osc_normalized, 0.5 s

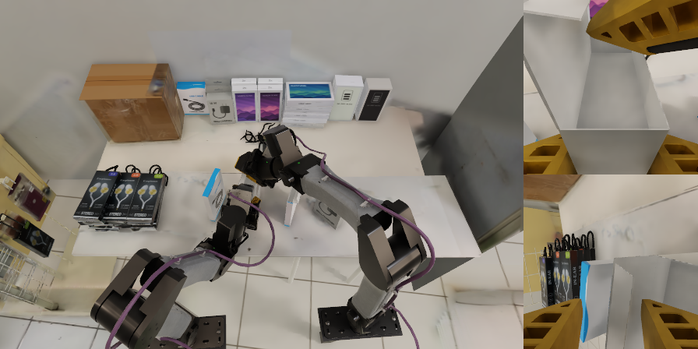R 389 53 182, 41 66 -63, -17 -62 -76, 34. L 335 50 111, 89 -29 -35, -30 -95 2, 37. Camera -85 29 895, 54 -3 -84, -7 -100 -1

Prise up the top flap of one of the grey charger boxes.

[-0.100, -0.275, 0.204, 0.010, 0.221, 0.030, -0.51, -0.006, -0.002, -0.005, 0.001, 0.000, -0.005, -0.64]
